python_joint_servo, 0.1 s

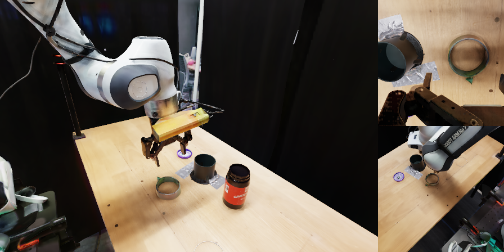R joints 8 9 3 -138 -7 156 -73, 525 103 129, 14 0 -99, -99 1 -14, 84. Camera 307 -316 487, 49 74 -46, 84 -54 4
arm.servo_j([0.133, 0.158, 0.060, -2.404, -0.120, 2.715, -1.273])
arm.gripper.move(0.084)

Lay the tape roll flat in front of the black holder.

arm.servo_j([0.133, 0.139, 0.062, -2.417, -0.108, 2.704, -1.287])
